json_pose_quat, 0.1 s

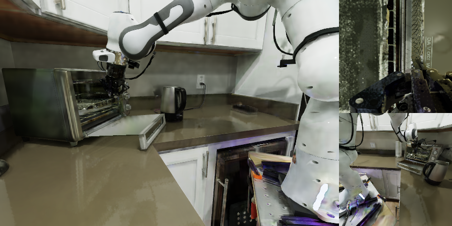R 732 -65 152, 32 -15 -94, -94 -19 -29, 4. Camera 228 525 264, 35 -91 -23, -93 -37 1
{"arm": {"position": [0.732, -0.065, 0.152], "rotation": [0.048, -0.751, 0.636, -0.171], "gripper": 0.004}}

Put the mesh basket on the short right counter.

{"arm": {"position": [0.694, -0.073, 0.161], "rotation": [0.052, -0.750, 0.635, -0.176], "gripper": 0.000}}
